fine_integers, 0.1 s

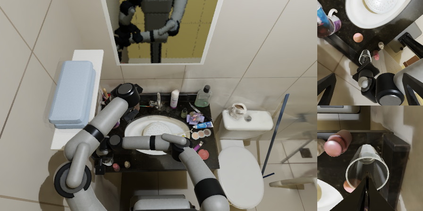R 295 284 122, -2 8 -100, 1 100 8, 3. L 402 155 411, 0 -2 -100, -69 -72 1, 89. Camera -4 27 1196, 49 -3 -87, -3 -100 1
29529,28429,12249,-185,-31195,-1209,336,40162,15509,41089,28985,-11656,182,8885

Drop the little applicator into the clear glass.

29465,28487,10819,-179,-31178,-1170,0,40163,15707,40990,28985,-11656,182,8885
